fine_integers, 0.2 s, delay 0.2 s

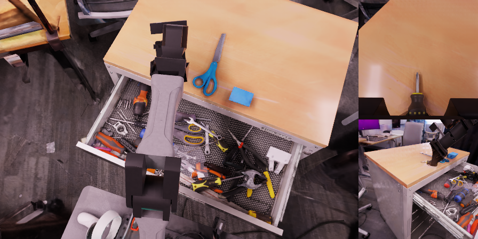R 521 218 18, 55 36 -75, 55 -84 0, 26. Camera 148 1 763, 31 16 -94, 45 -89 0
52115,21785,1849,-26475,-7886,-9989,2565

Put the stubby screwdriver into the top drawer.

48065,21093,6027,-26673,-7339,-10234,0
